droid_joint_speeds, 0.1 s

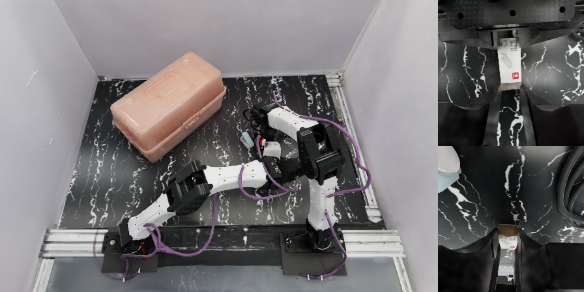R joints 24 119 84 -61 -2 20, 296 -160 23, -10 -1 -99, 6 -100 1, 27. L joints -71 137 114 -50 -33 -65, 229 -162 29, 61 -6 -79, -2 -100 6, 26. Camera -167 12 953, 50 1 -87, 0 -100 0

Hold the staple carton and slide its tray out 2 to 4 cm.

[0.00, 0.00, 0.00, 0.00, 0.00, 0.00, 0.76, -0.06, -0.04, -0.06, -0.02, -0.02, -0.07, 0.80]
